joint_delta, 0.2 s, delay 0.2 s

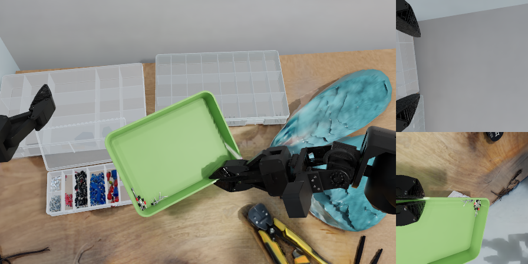R joints -46 -44 68 -69 9 -42 27, 470 -62 113, 19 85 -49, 64 28 72, 2. L joints -8 22 10 -131 34 61 5, 585 270 324, 95 -15 -28, -15 -99 2, 92. Camera 139 -1 874, 50 -4 -86, -8 -100 0

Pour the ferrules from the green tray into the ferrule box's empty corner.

R500499500502500498502498
